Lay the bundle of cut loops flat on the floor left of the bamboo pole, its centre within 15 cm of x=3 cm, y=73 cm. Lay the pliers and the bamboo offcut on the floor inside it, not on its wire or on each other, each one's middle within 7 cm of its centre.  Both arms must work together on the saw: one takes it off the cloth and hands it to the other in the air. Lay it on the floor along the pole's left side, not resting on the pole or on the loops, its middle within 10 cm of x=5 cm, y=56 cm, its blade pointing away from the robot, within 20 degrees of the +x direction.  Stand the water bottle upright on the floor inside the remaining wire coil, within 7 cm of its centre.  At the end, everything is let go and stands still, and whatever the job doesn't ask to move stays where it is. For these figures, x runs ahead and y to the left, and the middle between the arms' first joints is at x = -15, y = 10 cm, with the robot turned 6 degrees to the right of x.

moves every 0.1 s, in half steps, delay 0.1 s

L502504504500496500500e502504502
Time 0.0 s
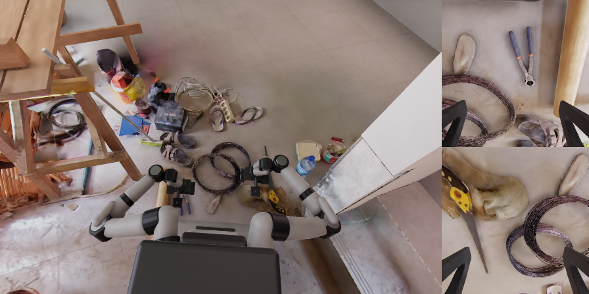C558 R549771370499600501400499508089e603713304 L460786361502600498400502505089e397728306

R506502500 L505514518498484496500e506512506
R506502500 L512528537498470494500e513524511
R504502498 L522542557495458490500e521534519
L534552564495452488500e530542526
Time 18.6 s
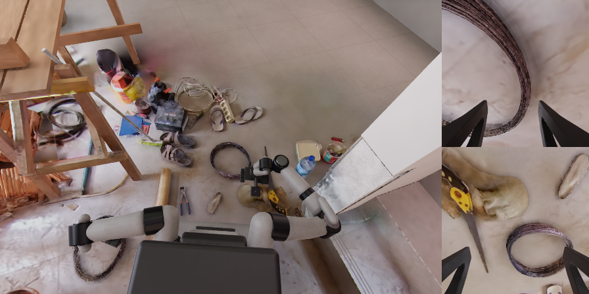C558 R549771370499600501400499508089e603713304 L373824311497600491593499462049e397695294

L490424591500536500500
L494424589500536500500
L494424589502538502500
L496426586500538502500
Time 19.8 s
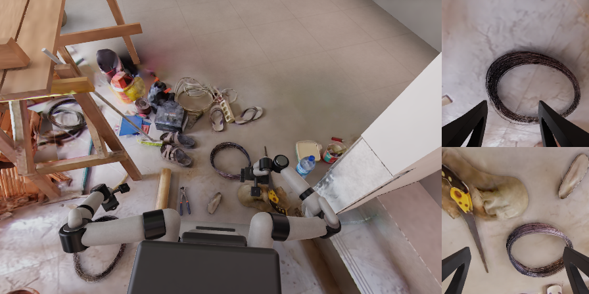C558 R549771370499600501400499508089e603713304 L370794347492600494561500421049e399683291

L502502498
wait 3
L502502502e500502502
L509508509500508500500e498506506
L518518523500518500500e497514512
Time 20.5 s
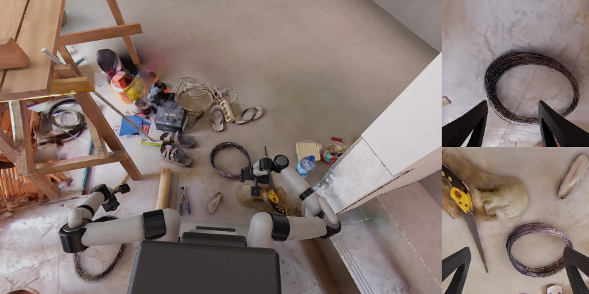C558 R549771370499600501400499508089e603713304 L371795347492599494560500420049e399684291

L533528538502528498500e495522520
L547538549502536496500e496530528
L558544556502544498500e496536532
L572550561504550496500e496542536
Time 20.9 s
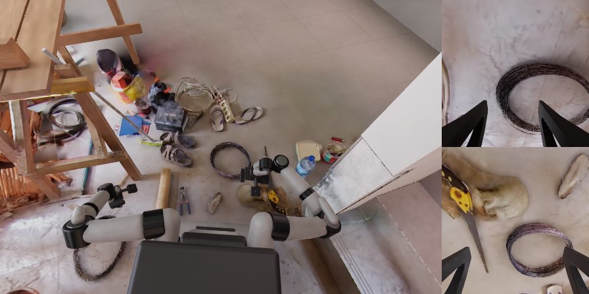C558 R549771370499600501400499508089e603713304 L378802355492600497538500407049e398689296

L590554562504556494500e499546540
L602560559504562494500e503552544
L616560560503568492500e507556548
L632562551503570492500e511560549
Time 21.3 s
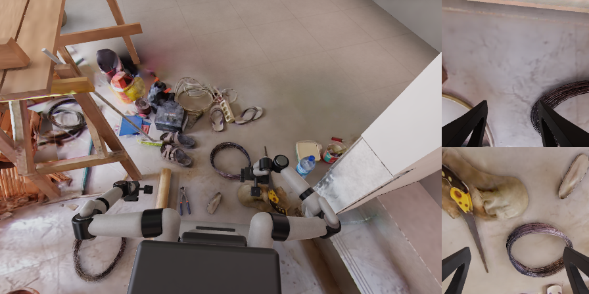C558 R549771370499600501400499508089e603713304 L398813367496600502494502400049e398698304

L643562541503574492500e515562551
L652562532503576490500e521564551
L656558524503578490500e525568550
L659554511503578490500e531566548
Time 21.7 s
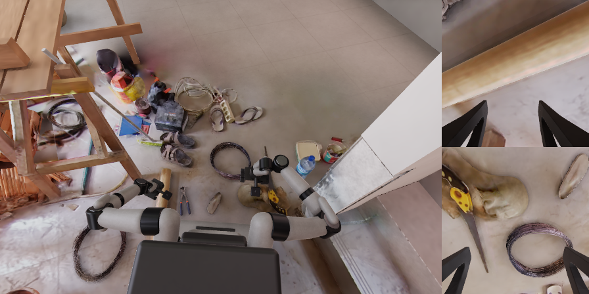C558 R549771370499600501400499508089e603713304 L422823373502600504449504414049e401709312

L660550501503578492500e537566548
L654542498506578494500e541562545
L649538486506576494500e545560543
L639534481506574496500e549558539
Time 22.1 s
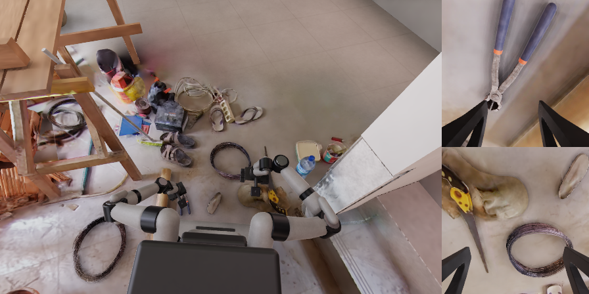C558 R549771370499600501400499508089e603713304 L453833373508600504411509455049e408721321

L629528481506570500500e551554537
L621524484508566499500e554550532
L609518487510562501500e554544528
L595514486510556503500e552540525
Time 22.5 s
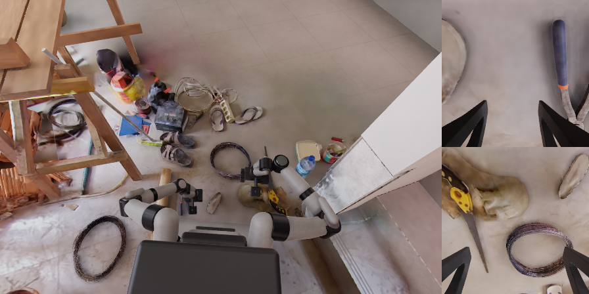C558 R549771370499600501400499508089e603713304 L476838369510599504401509504049e418731328

L587512486510550503500e549534521
L578508491510544503500e547530519
L566504496508538503500e543526515
L556502498508532503500e537520512
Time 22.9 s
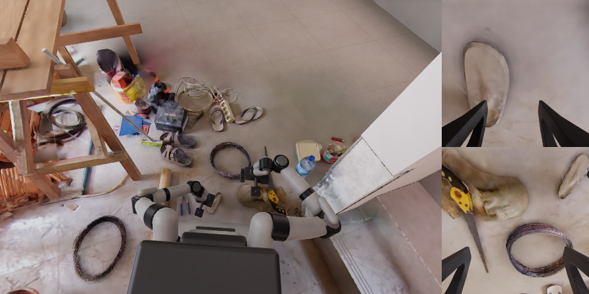C558 R549771370499600501400499508089e603713304 L492841366508599508408504539049e427738332

L544500501508526503500e531516510
L532498504506518502500e522510507
L520500503504510500500e514506503
L510500501e506504502
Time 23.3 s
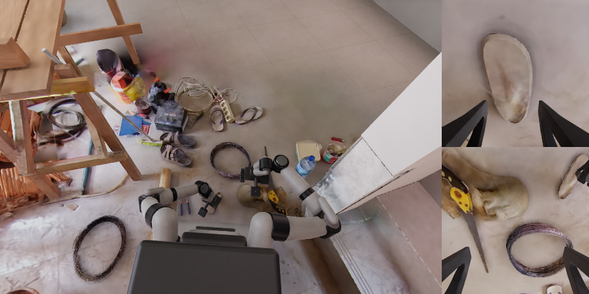C558 R549771370499600501400499508089e603713304 L499841366507599512416500554049e432741334

hold
hold
hold
hold
L504504504500498500540
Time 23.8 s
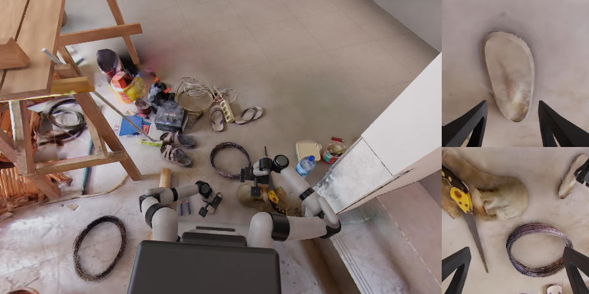C558 R549771370499600501400499508089e603713304 L500841366507599512416500554049e433741334

L504508506500496500540
L504510504500494500527
L505506508500494500508
L503506510500494500500
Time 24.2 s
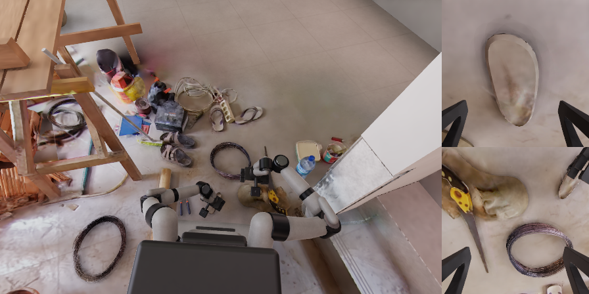C558 R549771370499600501400499508089e603713304 L500842366507599511415500553088e434742334

L505506512502492500500
L505508508502492500500
L504508506500492500500
L505508508500492500500
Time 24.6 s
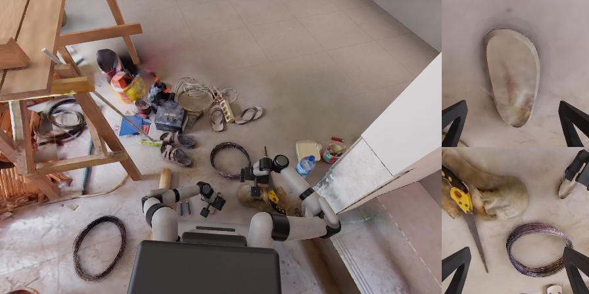C558 R549771370499600501400499508089e603713304 L501844367506599512414499550089e435743333

L505506510500492500500
L505506508
L504506506
L502508506
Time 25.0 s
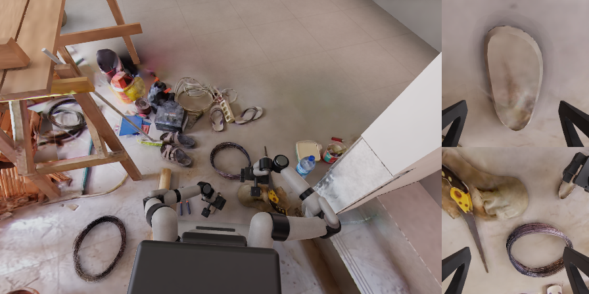C558 R549771370499600501400499508089e603713304 L502845368506599511412499548089e436745333

L502508506
L503508508
L505508508
L505508508
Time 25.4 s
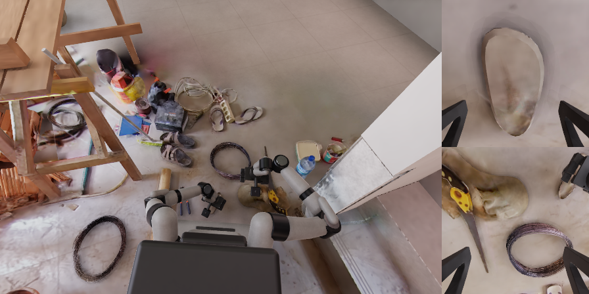C558 R549771370499600501400499508089e603713304 L502847368505599511412499548089e437746333

L504510506
L502510506
L504508506
L502504506
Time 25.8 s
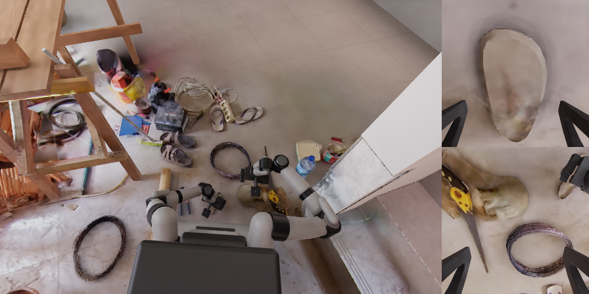C558 R549771370499600501400499508089e603713304 L502850368505599511412499548089e439747333

L504504506
L502506506
L502508506
L502508506
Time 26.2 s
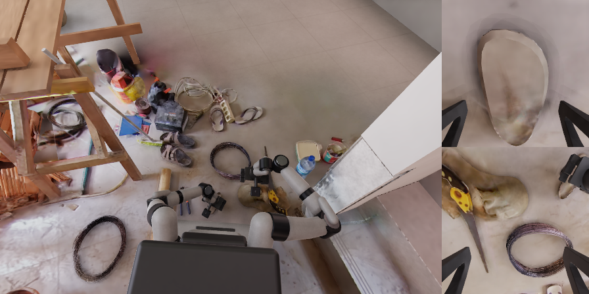C558 R549771370499600501400499508089e603713304 L502851368505599511412499548089e440747333

L502506506
L502506504
L502508504
L502508506
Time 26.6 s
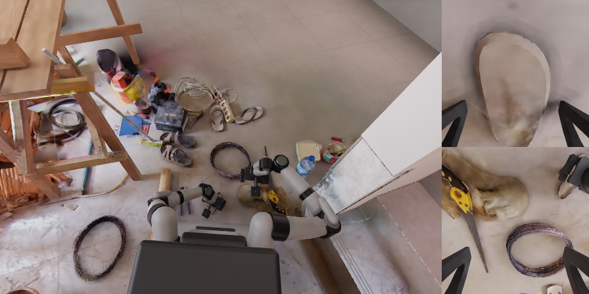C558 R549771370499600501400499508089e603713304 L502852368505599511412499548089e440748333

L500500500500500500500
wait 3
L496498502
L496496502
L498496502
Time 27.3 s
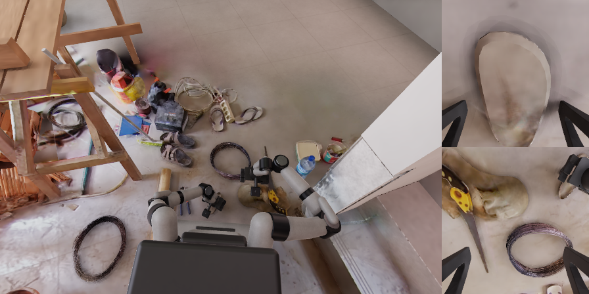C558 R549771370499600501400499508089e603713304 L502852368506599511412500548089e440748333

L496496502
L496494502
L496494502
L496496502
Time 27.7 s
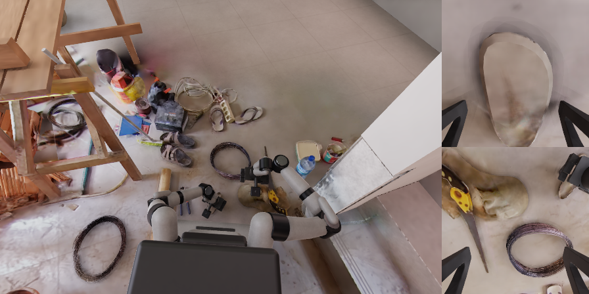C558 R549771370499600501400499508089e603713304 L503851368506599511412500548089e440748333

L494498504
L496498504
L496498504
L496498504
L498498504
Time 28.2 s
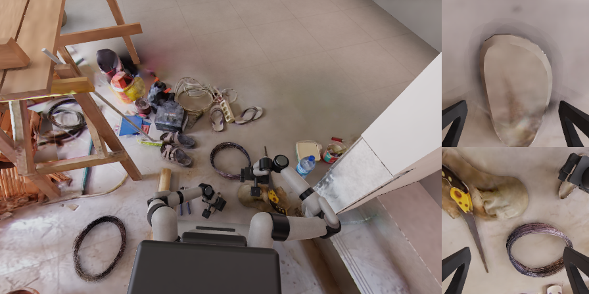C558 R549771370499600501400499508089e603713304 L502851368506599511412500548089e440748333

hold
hold
hold
L500500500500500500460
L500500502500500500460
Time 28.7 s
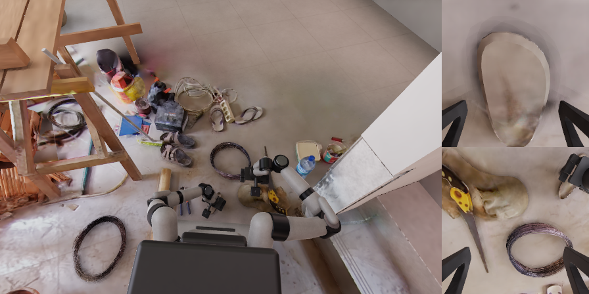C558 R549771370499600501400499508089e603713304 L502851368506599511412500547082e440748333

L500500500500500500460
L500500500500500500460
L500500500498500500460
L500500500498500500460
